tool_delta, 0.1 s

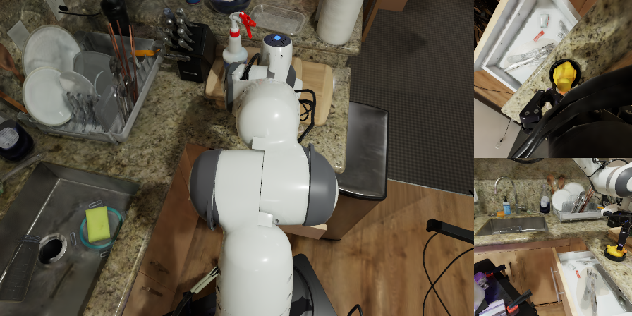R 96 849 629, 0 100 -1, -50 1 86, 60. Camera 1073, -1 87 50, 100 1 0

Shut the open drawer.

R529470475500501490493
